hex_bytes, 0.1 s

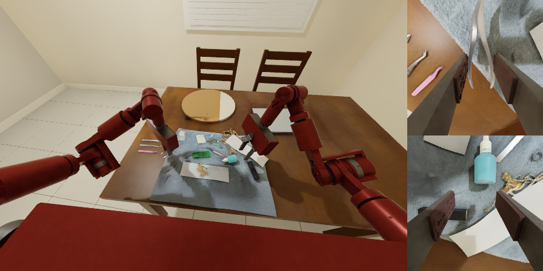R 188 534 362, -21 98 -6, -23 1 97, 48. L -170 549 385, -1 100 0, 68 0 -74, 29. Base. Head 6 49. Camera 616, 0 75 66, 100 0 0

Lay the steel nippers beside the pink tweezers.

8257FB8278067F57FF7CE73277480F7FF7F697DFFF800800800800800
